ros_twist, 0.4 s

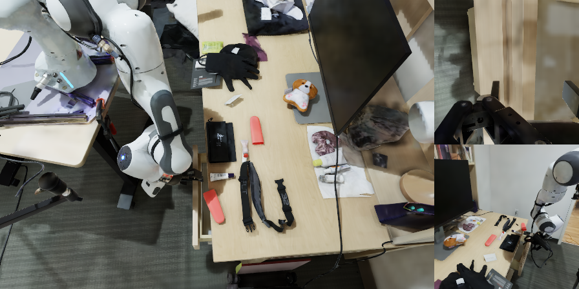R 490 -280 -91, 48 19 -86, 85 16 51, 71. Camera 638 -613 919, -8 44 -89, 98 18 0

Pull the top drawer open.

twist: {linear: {x: 0.002, y: 0.001, z: -0.067}, angular: {x: -0.02, y: 0.10, z: 0.01}}
gripper: {position: 0.070}
